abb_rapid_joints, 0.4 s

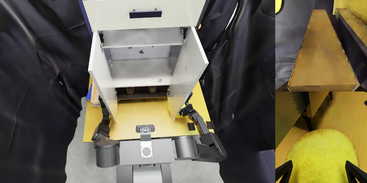R joints 2 46 13 -84 -41 17 20, 418 -370 155, 75 30 -59, 37 -93 1, 83. L joints 25 -18 -35 28 -51 40 -10, 561 353 95, 98 21 -4, -4 0 -100, 43. Camera -107 35 1449, 48 -1 -88, -5 -100 -2
T_ROB_R: MoveAbsJ [1.7,46.3,13.5,-83.9,-41.2,16.7,19.8], vmax, fine, tool0;
T_ROB_R: g_MoveTo 83.1;
T_ROB_L: MoveAbsJ [25.0,-18.0,-34.5,27.9,-50.6,40.1,-10.4], vmax, fine, tool0;
T_ROB_L: g_MoveTo 43.0;

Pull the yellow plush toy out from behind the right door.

T_ROB_R: MoveAbsJ [-9.0,40.7,19.0,-72.0,-37.9,19.7,20.1], vmax, fine, tool0;
T_ROB_R: g_MoveTo 83.7;
T_ROB_L: MoveAbsJ [21.3,-22.6,-34.2,37.4,-50.5,37.8,-12.2], vmax, fine, tool0;
T_ROB_L: g_MoveTo 0.0;
